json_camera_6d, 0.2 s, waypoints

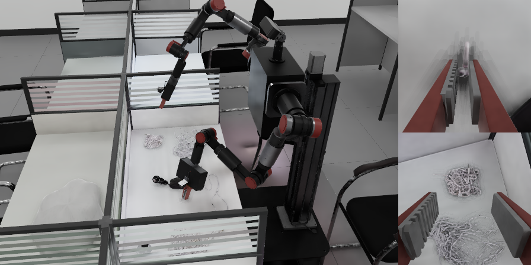R -184 -147 2037, -40 72 56, 16 -55 82, 46. L -61 285 1809, -24 90 36, -66 -43 62, 9. Camera 1275, 0 -83 -56
{"right": {"position": [-0.184, -0.147, 2.037], "rotation": [-0.901, -0.419, -0.109, 0.155, -0.548, 0.822], "gripper": 0.046}, "left": {"position": [-0.061, 0.285, 1.809], "rotation": [-0.713, 0.088, -0.696, -0.658, -0.428, 0.619], "gripper": 0.009}}

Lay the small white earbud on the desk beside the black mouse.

{"right": {"position": [-0.184, -0.147, 2.037], "rotation": [-0.901, -0.419, -0.109, 0.156, -0.549, 0.821], "gripper": 0.046}, "left": {"position": [-0.059, 0.288, 1.810], "rotation": [-0.709, 0.091, -0.700, -0.662, -0.429, 0.615], "gripper": 0.000}}
